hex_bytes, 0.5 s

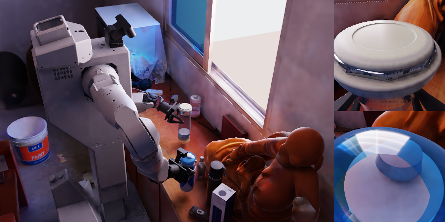R 91 1131 1182, 64 48 60, 69 0 -72, 70. L 94 1106 1545, 85 26 -46, -48 0 -88, 68. Camera 1293, 0 56 83, 100 0 0

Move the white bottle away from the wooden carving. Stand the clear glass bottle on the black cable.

8AB5DB93080A7FB7E84B37A95BF6799E47F476F541
